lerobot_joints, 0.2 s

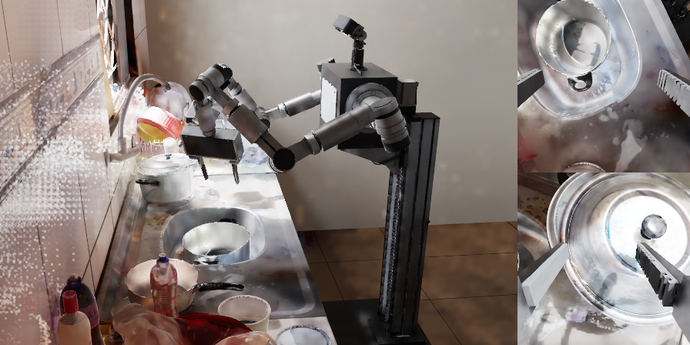R joints 159 -89 -101 -75 20 108 -2, 585 -185 202, 53 21 -82, 36 -93 0, 54. L joints -156 -80 109 -72 -63 130 73, 466 302 253, -18 -38 -90, -90 43 0, 90. Camera 519 1838 828, -10 -93 -34, -99 10 0
{"right_j1.pos": 158.8, "right_j2.pos": -89.2, "right_j3.pos": -101.5, "right_j4.pos": -75.1, "right_j5.pos": 20.1, "right_j6.pos": 107.7, "right_j7.pos": -2.1, "right_grip.pos": 59, "left_j1.pos": -156.2, "left_j2.pos": -80.2, "left_j3.pos": 109.0, "left_j4.pos": -71.9, "left_j5.pos": -63.1, "left_j6.pos": 129.9, "left_j7.pos": 72.9, "left_grip.pos": 98}

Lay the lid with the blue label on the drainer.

{"right_j1.pos": 160.3, "right_j2.pos": -84.9, "right_j3.pos": -98.9, "right_j4.pos": -71.0, "right_j5.pos": 22.4, "right_j6.pos": 105.2, "right_j7.pos": -6.5, "right_grip.pos": 60, "left_j1.pos": -156.2, "left_j2.pos": -80.2, "left_j3.pos": 109.0, "left_j4.pos": -71.9, "left_j5.pos": -63.1, "left_j6.pos": 129.9, "left_j7.pos": 72.9, "left_grip.pos": 100}
